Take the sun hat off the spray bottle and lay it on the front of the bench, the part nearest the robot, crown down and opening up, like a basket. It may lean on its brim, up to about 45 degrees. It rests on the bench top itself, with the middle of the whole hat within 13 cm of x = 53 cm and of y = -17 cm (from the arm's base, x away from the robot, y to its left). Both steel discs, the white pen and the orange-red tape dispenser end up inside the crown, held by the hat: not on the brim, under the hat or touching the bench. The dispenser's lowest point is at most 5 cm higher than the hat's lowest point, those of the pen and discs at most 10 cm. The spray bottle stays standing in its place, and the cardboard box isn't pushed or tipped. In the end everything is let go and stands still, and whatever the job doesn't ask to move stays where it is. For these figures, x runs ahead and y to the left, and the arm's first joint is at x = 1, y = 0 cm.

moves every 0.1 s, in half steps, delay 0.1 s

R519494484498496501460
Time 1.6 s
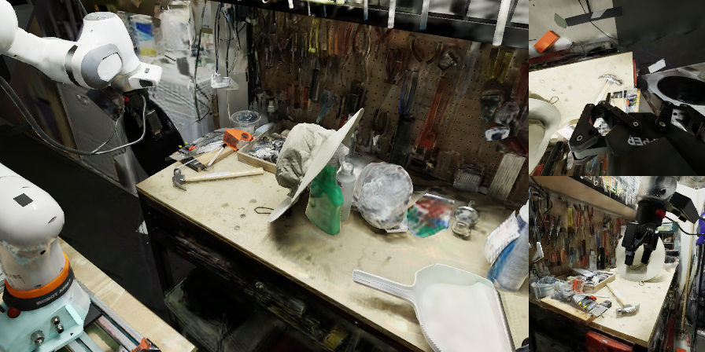C535 R418631483509597521433491574088e367529365

R540488469496492501460
R560500455494486500460
R572512442492484501461
R576524438489480500471
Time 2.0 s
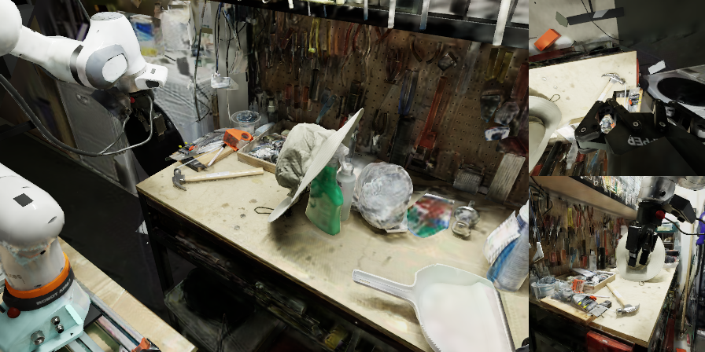C535 R423631480508598520431491572060e368529365

R578534437489480500481
R578538441487478501491
R579542443487478501500
R580542447487478499500
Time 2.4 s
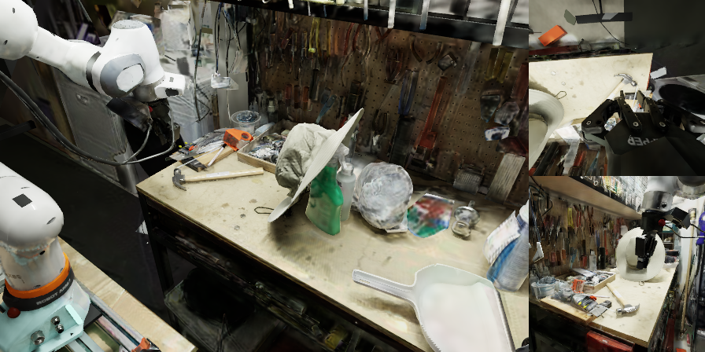C535 R433635472505598517425492565035e371528366

R583542448487476499500
R584542452488476498500
R588540457489476500500
R591540458491476499500
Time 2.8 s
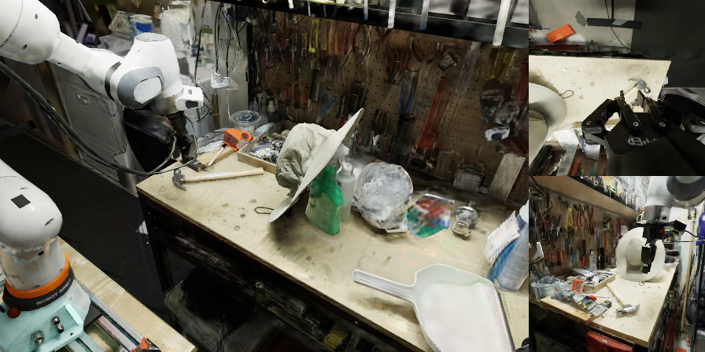C535 R443642464503599512418495557035e376528369

R592540461490476497500
R594542461490476497500
R592542461490476497500
R594544461490478497500
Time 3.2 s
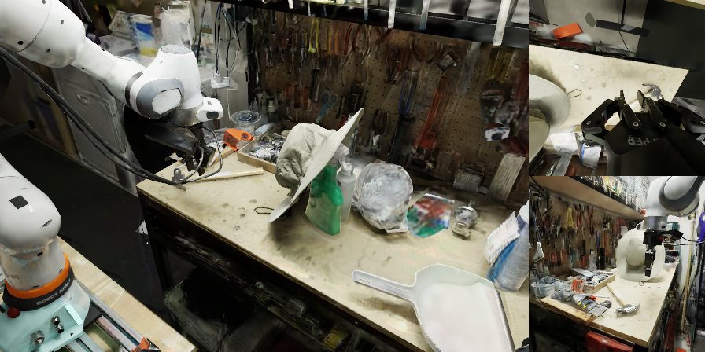C535 R454648457500600508413496548035e382527375

R594544461490478497500
R594544461490480497500
R594546461490480497500
R592546461492482497500
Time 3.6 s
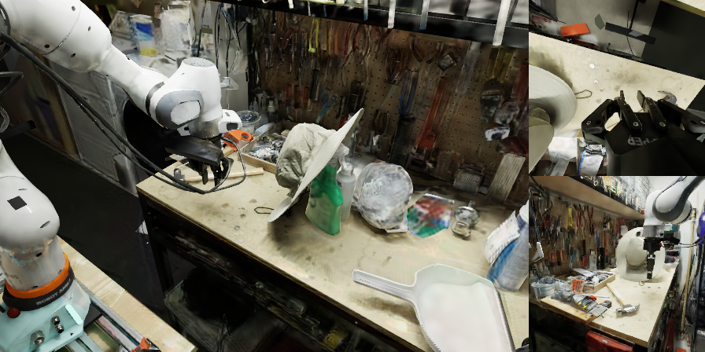C535 R465655451499600504408498540035e389528381

R587542465495484498500
R573534471495486498500
R562528478497490497500
R554524483497492497500
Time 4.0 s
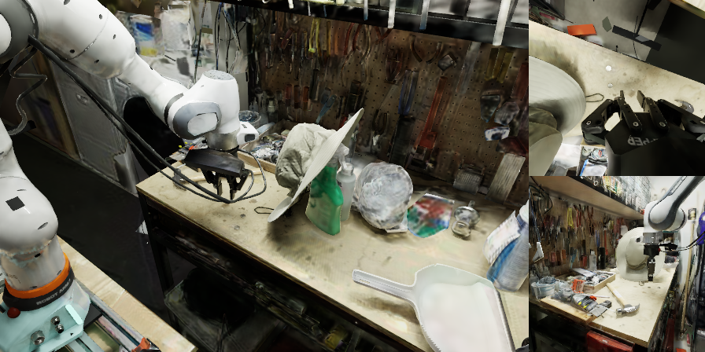C535 R475661445499600501406498534035e396529387

R546520486499492496500
R542516488499494498500
R536514488
R535510491
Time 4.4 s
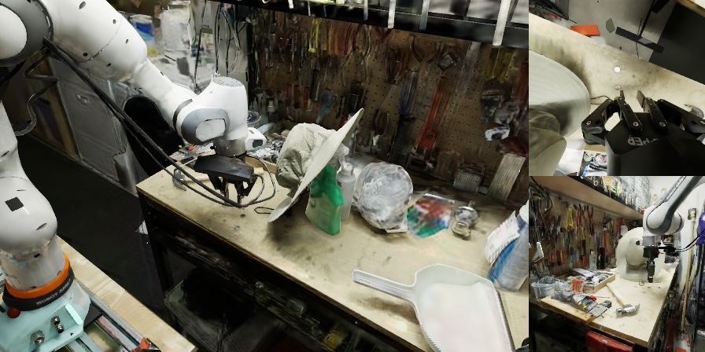C535 R479664443499600499405499531035e400530390

R531508492
R529510493501496497500
R528512493
R524510495
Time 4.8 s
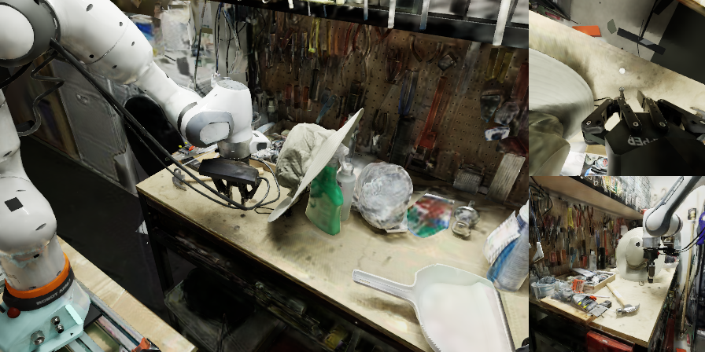C535 R482666442499600498405499530035e401531391

R520506496
R517502500
R517498500
R513498499
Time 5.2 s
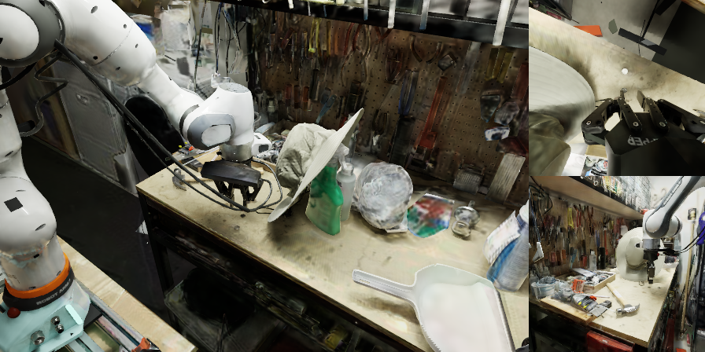C535 R483667442499600498404500529035e403532392

R509498501
R503500501
hold
hold
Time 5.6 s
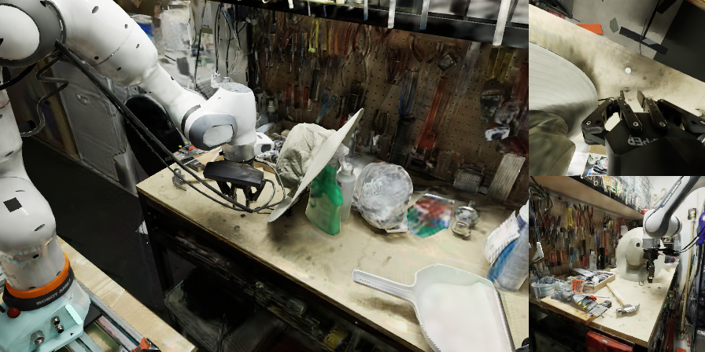C535 R485667441500600499404500529035e403532392

hold
R501506502
R503510501
R504514500
R507516502
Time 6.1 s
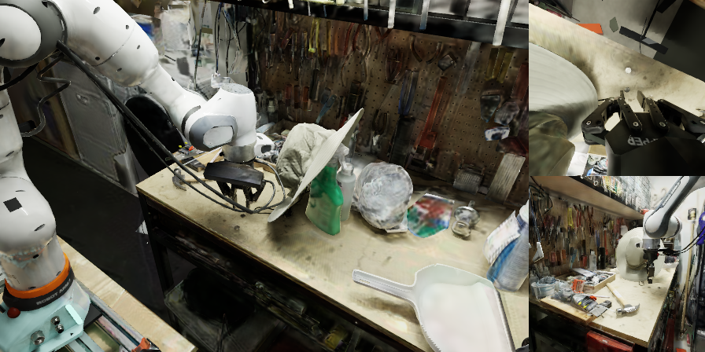C535 R485667442500600499404500529035e403532393

R511518500
R511516500
R508516499
R506516500
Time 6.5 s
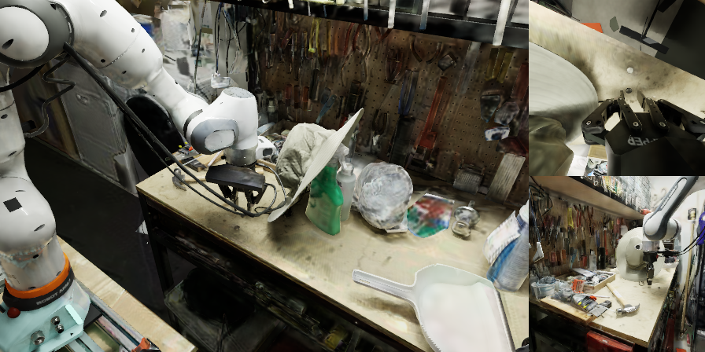C535 R486670442500600499404500529035e405533394

R502514499
R502512499
R500510500
R500508500
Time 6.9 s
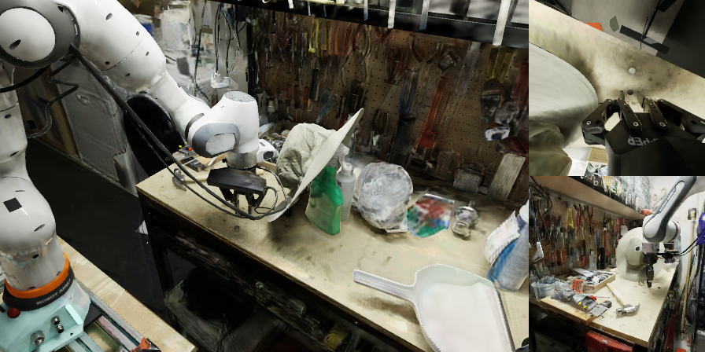C535 R486672441500600499404500529035e406534395

R500508500
R500508500
R500508500
R500510500
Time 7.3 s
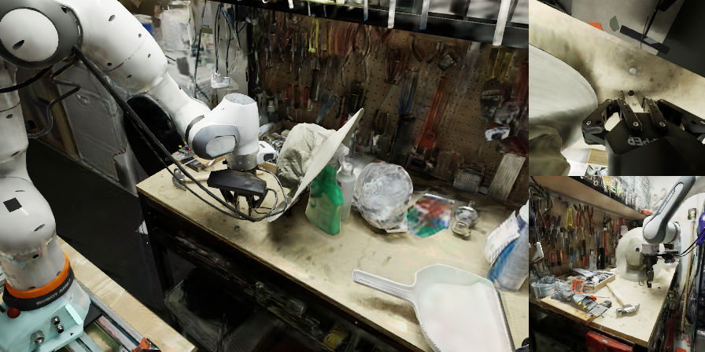C535 R486673441500600499404500529035e407534396

R500510500
R498510501
R498510501
R499508503
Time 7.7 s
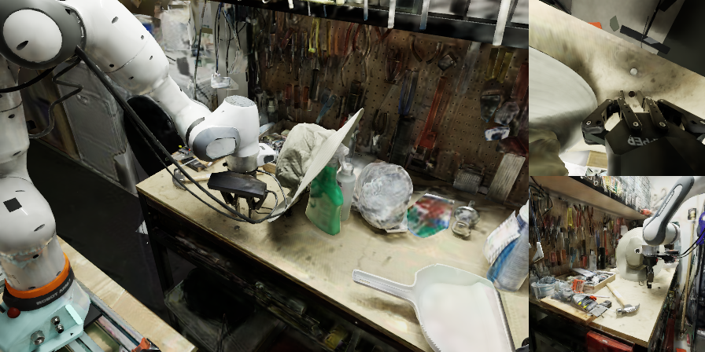C535 R487675441500600499404500529035e408534397

R498510501
R498512501
R498516501
R498518501
R498520501
R496524500
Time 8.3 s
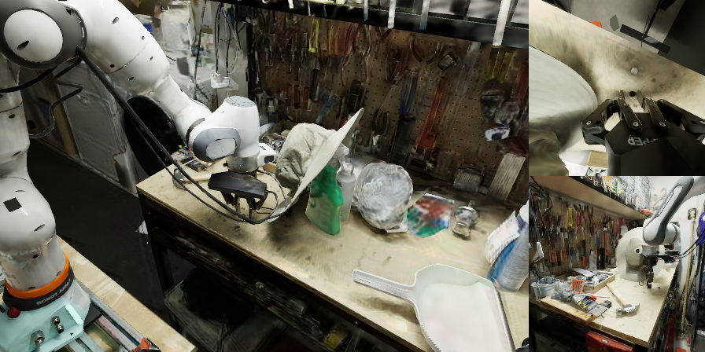C535 R487675442500600500404500529035e408535397

R500500500
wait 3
R498500501500500500465
R498500501500500500465
R497502499500500500469
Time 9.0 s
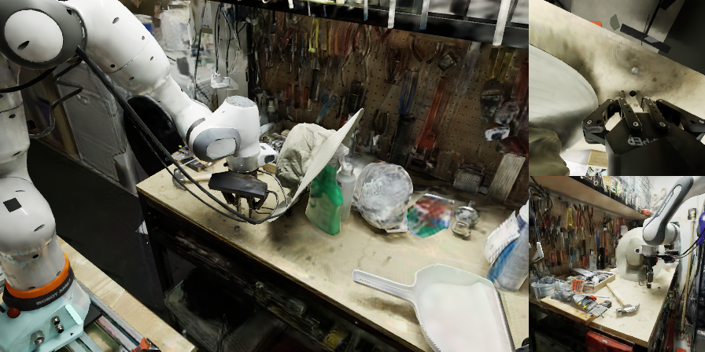C535 R487675442500600500404500529027e408535397

R497504497500500500479
R497504497500500500487
R497504497500500500487
R497488497500500500487
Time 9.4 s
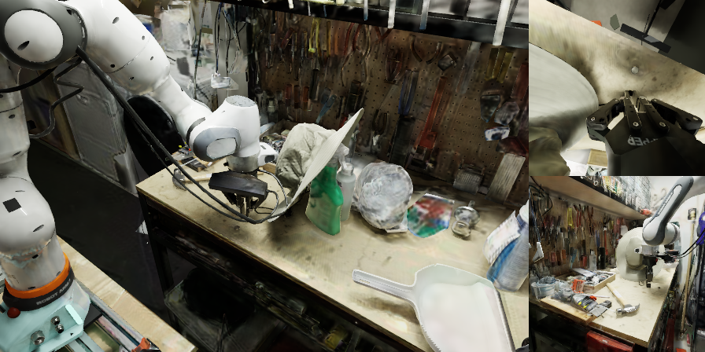C535 R487675442500600500404500529014e408534397

R497470497
R497442497
R497414497
R494420496
R491438493
R489462489
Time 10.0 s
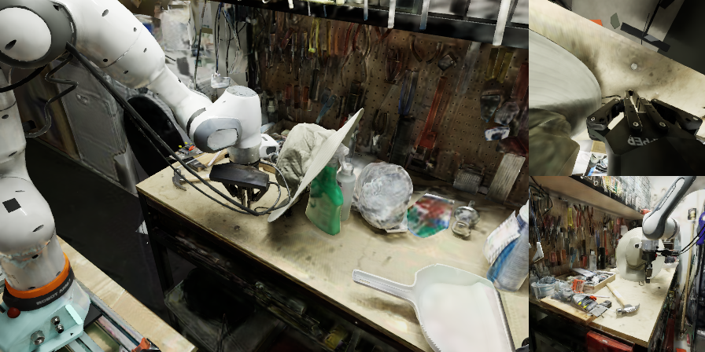C535 R488667443501600502404500529014e405533394

R489480487
R489488487
R489488487
R490488491
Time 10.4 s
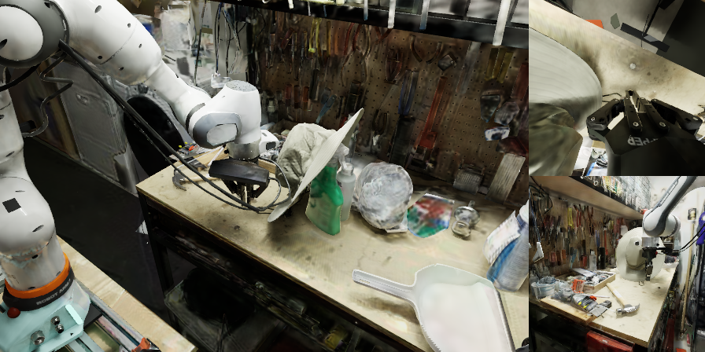C535 R488665443500600501404500529014e404532392

R493488492
R494490496
R495496498
hold
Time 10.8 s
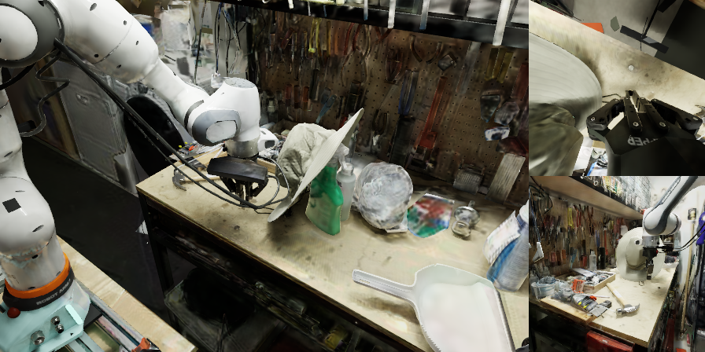C535 R487664442500600500404500529014e403532391

hold
hold
hold
hold
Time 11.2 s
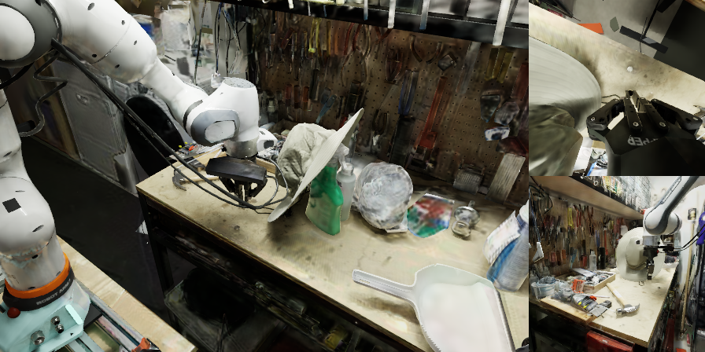C535 R487664441500600500404500530014e402531391

hold
hold
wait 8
R478496511
R452492521
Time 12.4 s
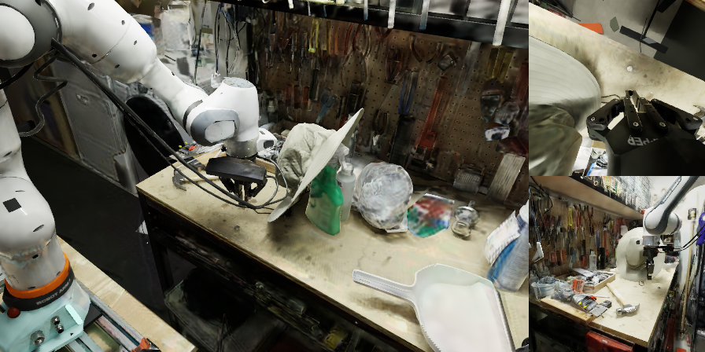C535 R486664442500600500404500529014e402531391

R426492529500502500490
R407490532
R398488531502504499490
R398488530501506497490
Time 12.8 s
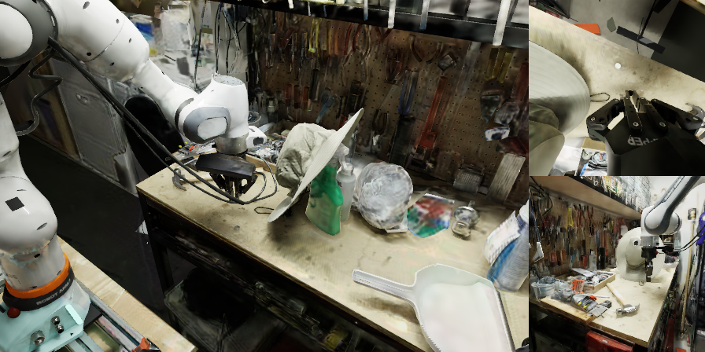C535 R478664446499600499405500530014e399531390

R399490527501508497490
R401492526503508497490
R403494526503508497490
R403494526503508497490
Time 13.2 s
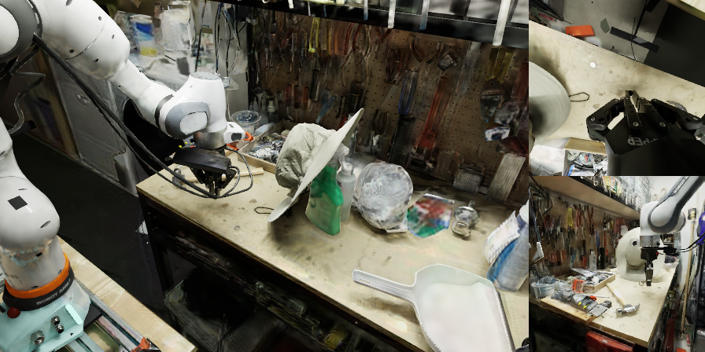C535 R464664452499600498406499533014e394529387

R404494525503508497490
R405494527503508497490
R407494526503508497490
R408494528503508497490
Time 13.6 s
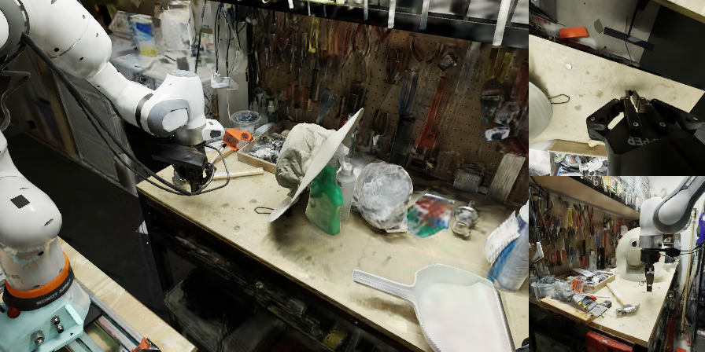C535 R450664457499600498407500537014e390528385

R409494530503508497490
R410496533503508497490
R415500540503510497490
R419504545504510499490
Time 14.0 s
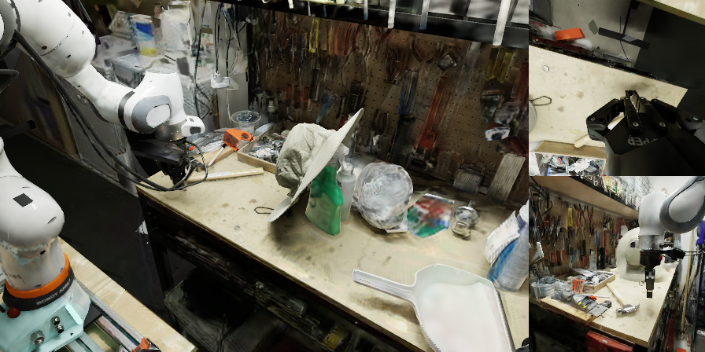C535 R436664463500600498408500540014e386528384

R424512552502508499490
R428518556503508501490
R432528557503508501490
R440532556501506502490
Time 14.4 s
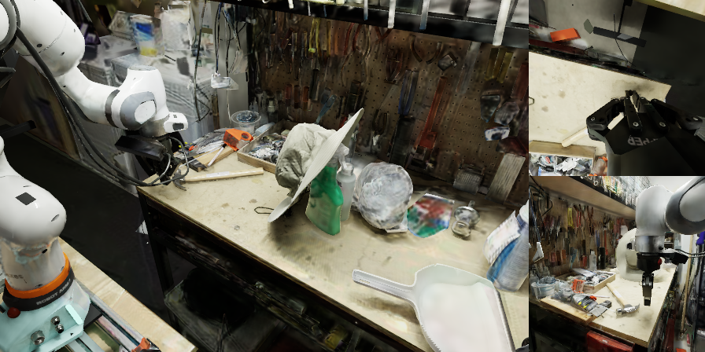C535 R425665470501600499410502543014e385528386

R453530549
R461526543
R470524538
R476520533
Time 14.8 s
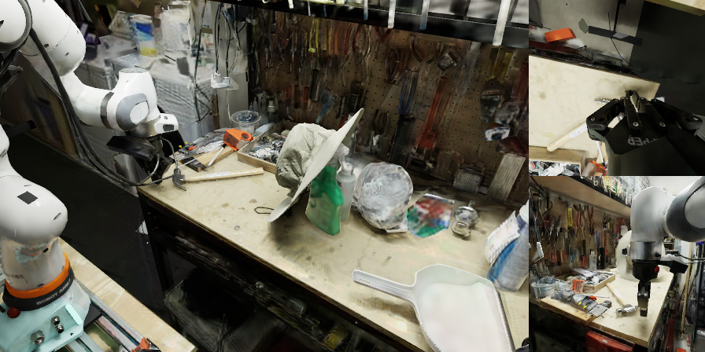C535 R417669476500600498410501544014e386529391

R479518528503502501490
R485512523
R488512520
R488512518
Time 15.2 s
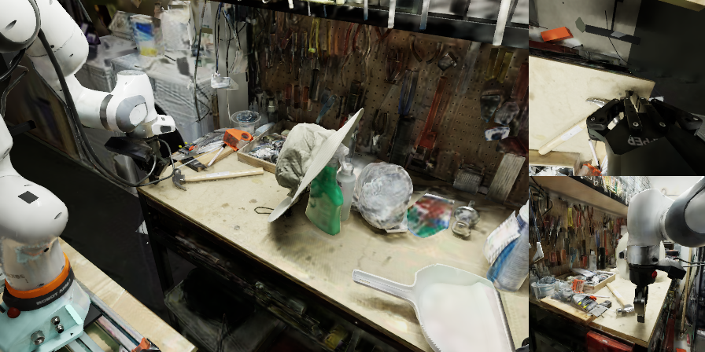C535 R414671479500600499411500545014e387529394

R488512518
R487512516
R489514515
R493512514500502500522
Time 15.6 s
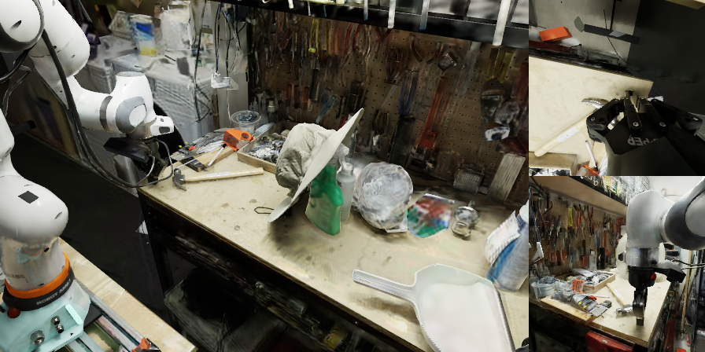C535 R413673480500600499411500545014e388530396

R495510510500502500522
R497506510500502500521
R497504510500500500518
R497502510502500499509
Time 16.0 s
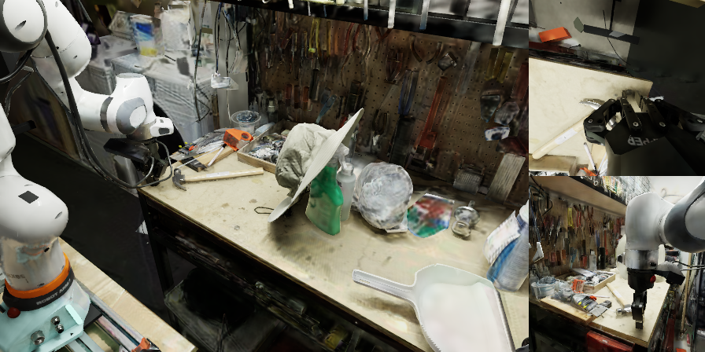C535 R412674480499600499411500545031e388530397

R497502510
R498502507
hold
hold
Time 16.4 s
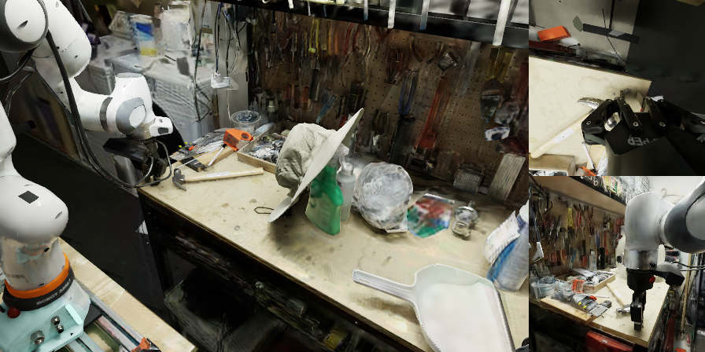C535 R412674481500600499411500545035e388530397

R504500499
R506500498
hold
hold
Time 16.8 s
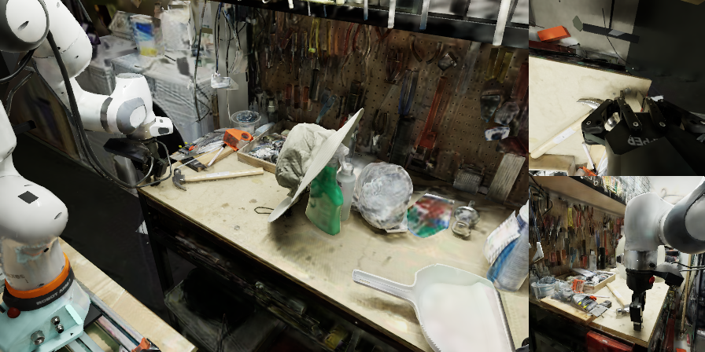C535 R412674481500600500411500546035e388530398

hold
R513482484
R527464470
R545456450500500500500
R556452430
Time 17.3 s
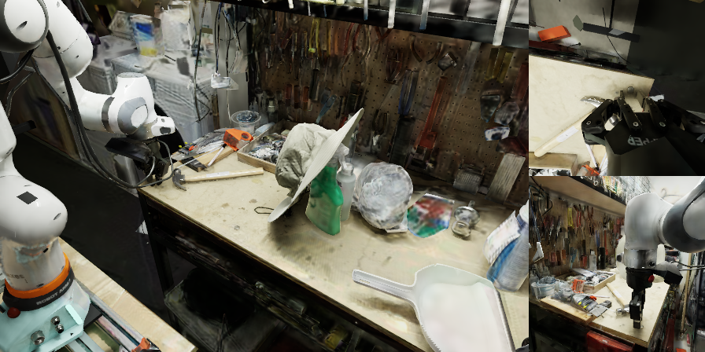C535 R415673481500600500411500546035e388530396

R561456416496502501500
R559462410
R555468411
R554472414498502505500
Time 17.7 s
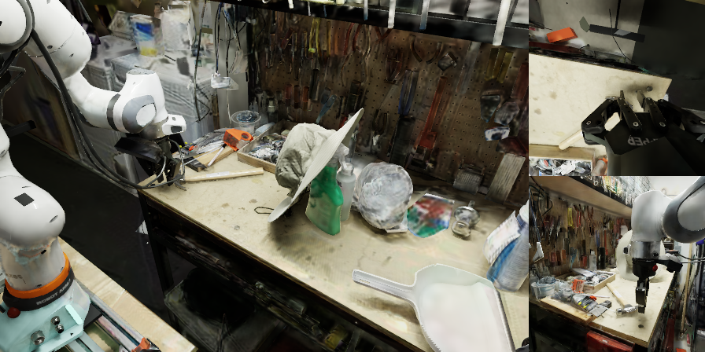C535 R426668473502600500412502548035e387528390

R556474418
R556476420500502504500
R558478423
R556480424500502504500
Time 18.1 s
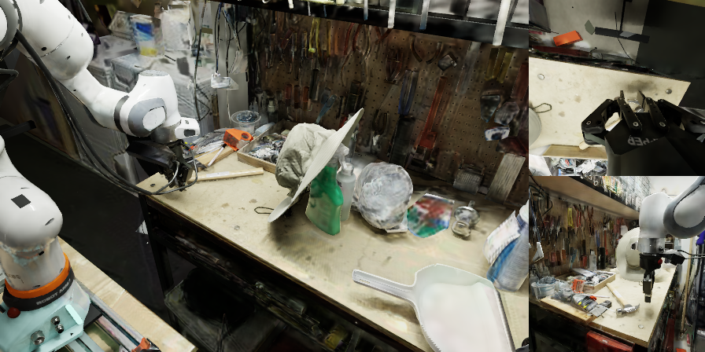C535 R437666463502600500413502550035e386528385

R559482425
R559484427
R563484430498500505500
R563486432
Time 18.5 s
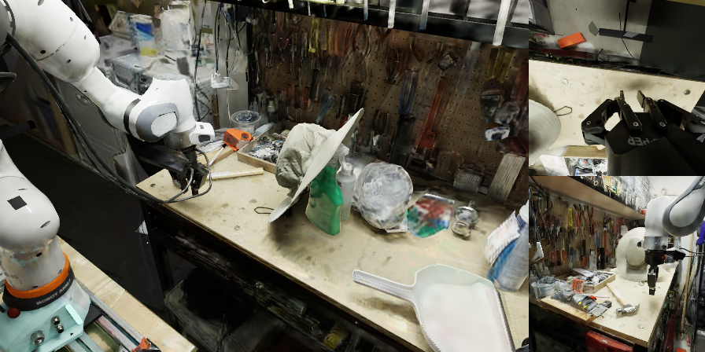C535 R449665454502600500415502552035e386528382

R567484435
R568486439
R572488442498498505500
R572492444498498505500
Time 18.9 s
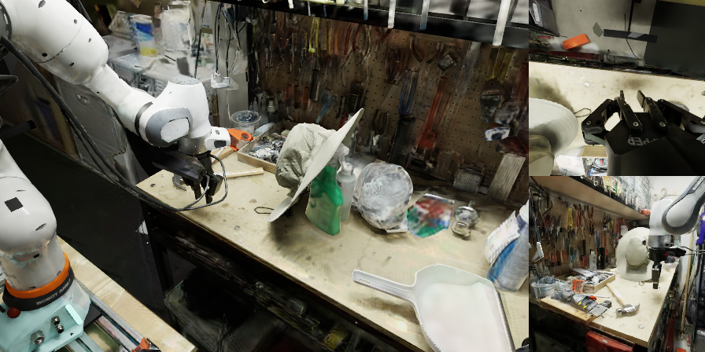C535 R460663445503600500415502553035e388528381

R575498445496498506500
R571502446496498506500
R551504460497496508500
R542506466497496508500
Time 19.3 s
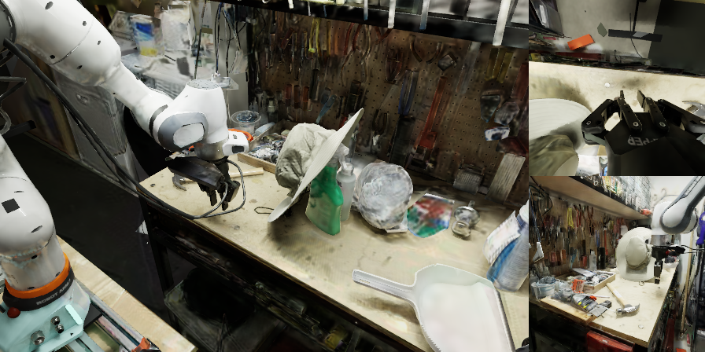C535 R471663437503600500416502554035e391528382

R536508471497496508500
R533506474498496507500
R527506476498498507500
R519504482500498506500
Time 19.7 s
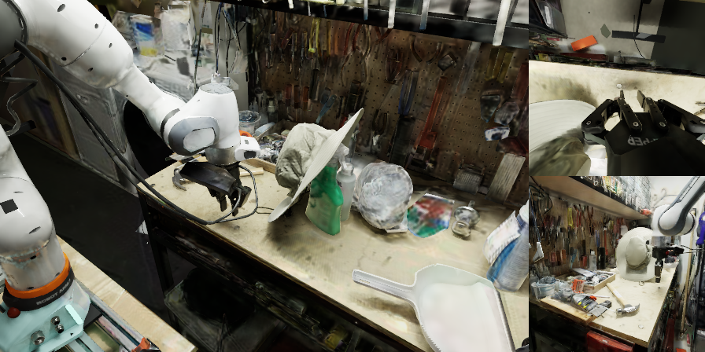C535 R478664433503600499416503554035e395529384

R512506487500498506500
R506508489500496506500
R507510491500496506500
R507512491502498506500
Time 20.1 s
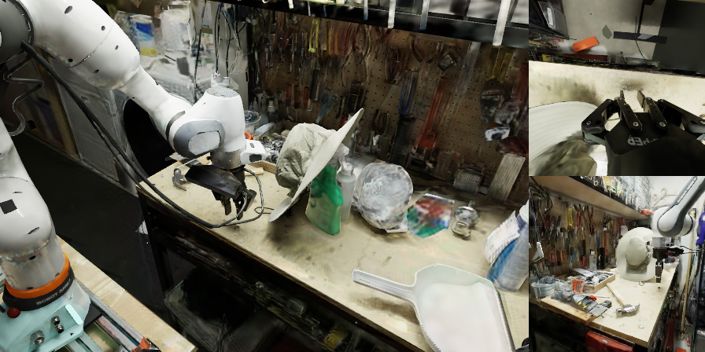C535 R480665431502600498416503554035e397529385

R510512492502498506500
R510512494504498505500
R507508497504498505500
R504504500504498505500
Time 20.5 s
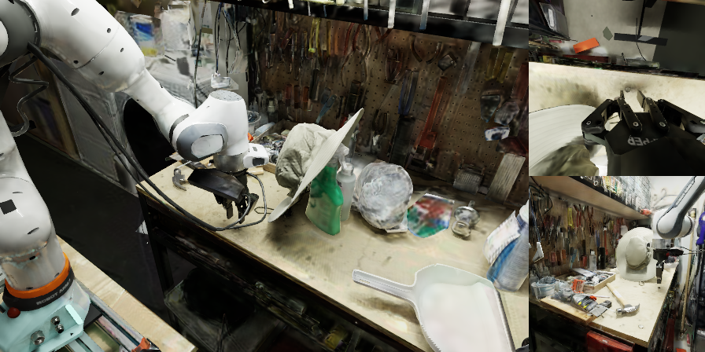C535 R482667429501600497415503553035e399530386

R501502504505500502500
R500500504505500502500
R500498504505500502500
R500498504506500504500
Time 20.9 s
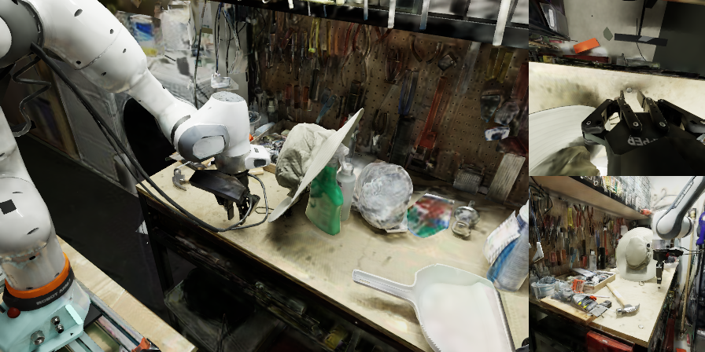C535 R482668429501600497415502553035e399530386

R500498504
hold
R497500503
R495500504
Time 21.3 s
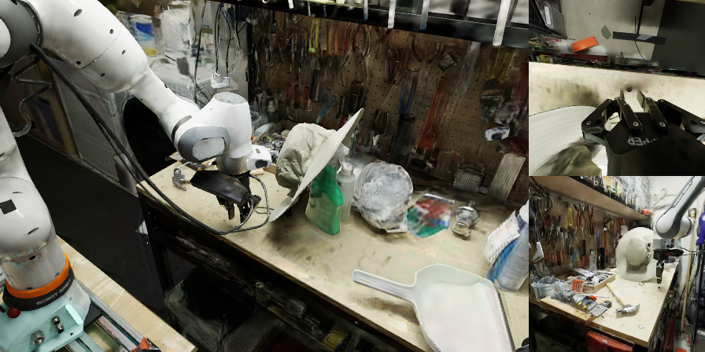C535 R483667429500600500416500554035e399530386

R495502504
hold
hold
hold
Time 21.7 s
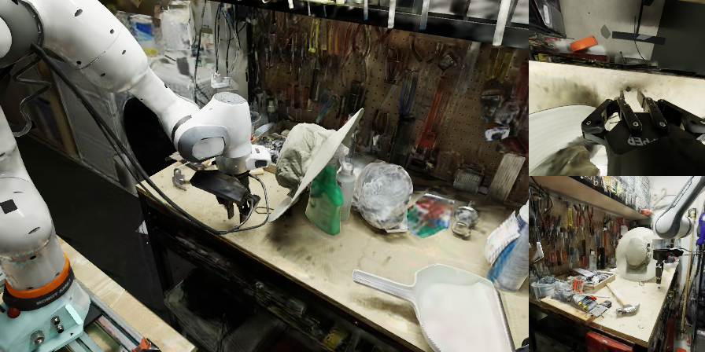C535 R482668430500600500415500553035e400530386

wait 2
R500504500
R502510499
R502512499
R504516499
R506518500
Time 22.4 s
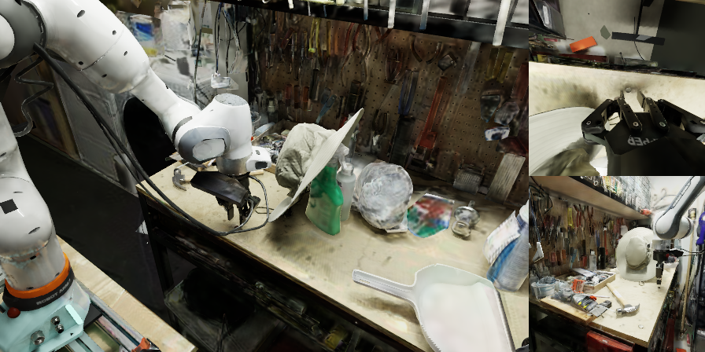C535 R482669429499600499415499553035e400530387

R507518502
R507518502
R508518503
R508516503
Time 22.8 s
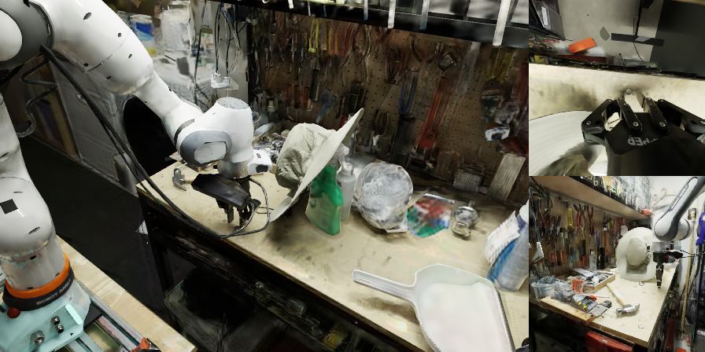C535 R482671429498600499415499553035e402531388

R508516503
R508514503
R508512503
R506512504
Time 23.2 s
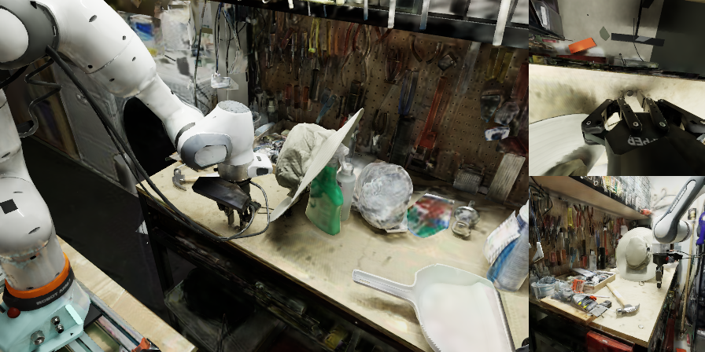C535 R482673429498600499416499553035e403531390

R506510504
R506512504
R506512504
R506512504
